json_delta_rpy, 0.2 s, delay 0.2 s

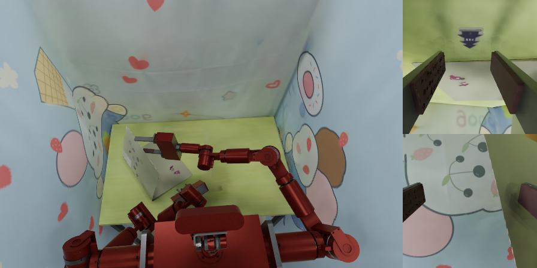R 481 257 282, 24 96 -14, -3 -14 -99, 94. L 353 95 38, 52 28 -80, -47 88 0, 44. Camera -98 20 1218, 55 -3 -84, -7 -100 -1

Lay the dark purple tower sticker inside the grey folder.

{"left": {"position": {"x": -0.6, "y": -1.1, "z": 0.4}}}
